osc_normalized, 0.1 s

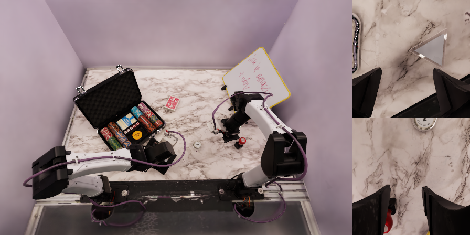R 230 -237 96, -18 45 -88, 93 37 0, 48. L 138 67 51, 46 -27 -84, -61 -79 -7, 77. Camera -135 12 889, 51 -3 -86, -2 -100 2

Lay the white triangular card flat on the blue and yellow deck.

[0.000, 0.000, 0.000, 0.000, 0.000, 0.000, -0.13, -0.004, -0.010, -0.015, 0.000, 0.000, 0.000, -0.88]
